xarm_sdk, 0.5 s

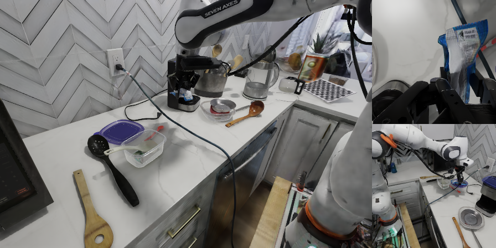R 583 -82 172, 12 -2 -99, 43 90 3, 34. Camera 157 495 478, 48 -70 -53, -80 -59 5
arm.set_servo_cartesian([583.3, -81.7, 172.4, 178.1, 6.4, 154.3])
arm.set_gripper_position(333)

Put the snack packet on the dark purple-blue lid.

arm.set_servo_cartesian([632.3, -4.2, 170.8, 178.2, 9.3, 165.9])
arm.set_gripper_position(0)
